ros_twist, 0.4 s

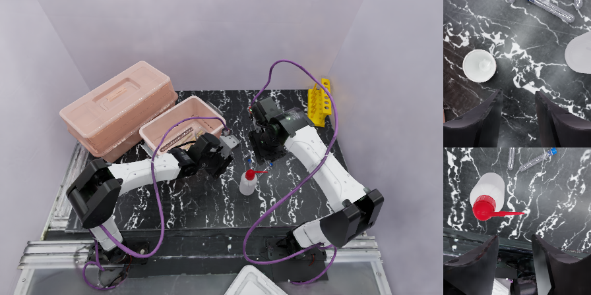R 242 -194 214, 33 3 -94, 27 -96 6, 38. L 284 -51 91, 43 -58 -69, -80 -60 0, 38. Camera -153 -28 897, 54 -3 -84, -2 -100 2

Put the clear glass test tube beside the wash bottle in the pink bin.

right_twist: {linear: {x: -0.016, y: -0.031, z: -0.054}, angular: {x: 0.08, y: -0.07, z: -0.07}}
right_gripper: {position: 0.038}
left_twist: {linear: {x: 0.076, y: -0.094, z: -0.007}, angular: {x: -0.01, y: 0.00, z: 0.00}}
left_gripper: {position: 0.038}
